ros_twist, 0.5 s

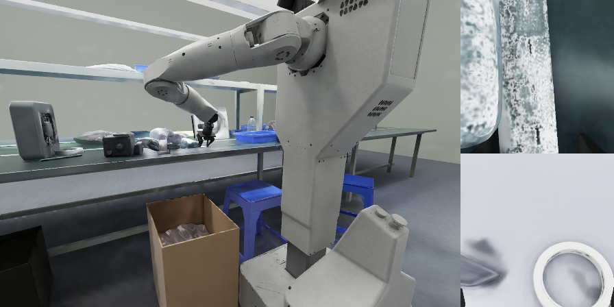R 945 -254 595, 83 9 -54, 11 -99 0, 89. L 642 228 13, 46 7 -88, 7 -100 -4, 50. Camera -498 652 206, 86 -47 -20, -48 -88 0

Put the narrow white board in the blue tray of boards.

right_twist: {linear: {x: 0.000, y: 0.000, z: 0.000}, angular: {x: 0.00, y: 0.00, z: 0.00}}
right_gripper: {position: 0.090}
left_twist: {linear: {x: 0.005, y: -0.006, z: 0.018}, angular: {x: 0.02, y: -0.03, z: 0.00}}
left_gripper: {position: 0.011}
